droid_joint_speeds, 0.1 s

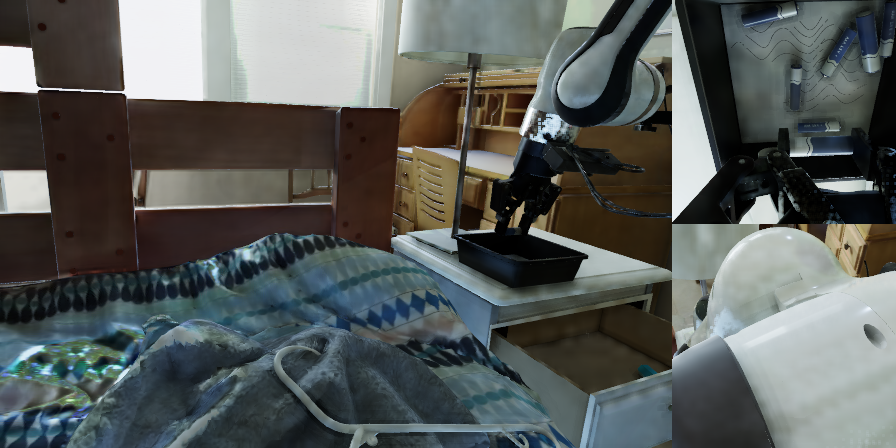R joints -21 28 4 -128 -5 169 14, 571 -161 150, 21 -4 -98, 44 89 6, 50. Camera 280 671 359, 63 -73 -25, -75 -66 4

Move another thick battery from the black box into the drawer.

[-0.04, -0.25, -0.02, -0.42, 0.05, 0.11, 0.07, 0.90]
